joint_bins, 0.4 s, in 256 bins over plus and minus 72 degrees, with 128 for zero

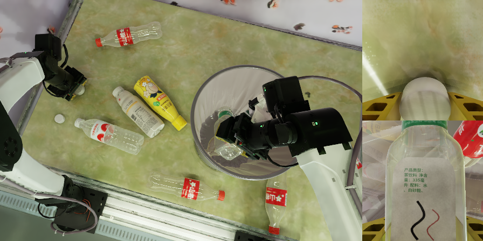R joints 25 95 88 -75 -30 39, 256 -92 199, -11 51 -85, -22 -85 -48, 46. L joints 18 108 67 -41 1 -50, 339 423 17, 13 4 -99, 93 -35 11, 39. Camera 135 0 773, 24 6 -97, 26 -97 1

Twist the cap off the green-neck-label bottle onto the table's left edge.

129 134 123 138 126 139 65 128 128 128 128 128 128 58
